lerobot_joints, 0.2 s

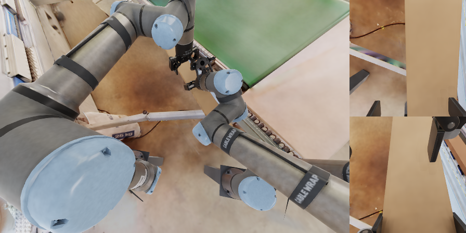R joints -39 -87 -128 -16 79 13, 486 1 236, 54 36 -76, 56 -83 0, 82. L joints -102 -99 -86 -86 89 -47, 514 57 291, -3 -1 -100, 58 -82 0, 87. Camera 80 -4 773, 33 13 -94, 16 -98 -8
{"right_j1.pos": -39.1, "right_j2.pos": -87.3, "right_j3.pos": -127.7, "right_j4.pos": -16.5, "right_j5.pos": 79.1, "right_j6.pos": 12.8, "right_grip.pos": 94, "left_j1.pos": -102.0, "left_j2.pos": -99.4, "left_j3.pos": -85.9, "left_j4.pos": -86.1, "left_j5.pos": 89.0, "left_j6.pos": -47.5, "left_grip.pos": 99}

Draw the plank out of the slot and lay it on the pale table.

{"right_j1.pos": -45.3, "right_j2.pos": -83.1, "right_j3.pos": -129.8, "right_j4.pos": -18.7, "right_j5.pos": 77.3, "right_j6.pos": 15.6, "right_grip.pos": 70, "left_j1.pos": -98.6, "left_j2.pos": -93.4, "left_j3.pos": -85.5, "left_j4.pos": -92.4, "left_j5.pos": 89.1, "left_j6.pos": -44.1, "left_grip.pos": 100}
